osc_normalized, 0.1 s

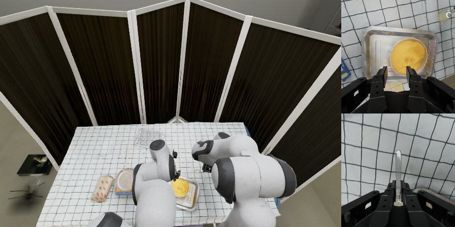R 430 -259 83, -4 15 -99, -98 -21 1, 8. L 340 -41 152, -2 -21 -98, -22 -95 21, 34. Camera -102 -3 1133, 69 -3 -72, -1 -100 3

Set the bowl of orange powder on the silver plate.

[0.000, 0.006, 0.001, 0.000, 0.006, 0.004, 0.99, -0.001, 0.005, -0.034, 0.009, 0.003, 0.001, 0.20]
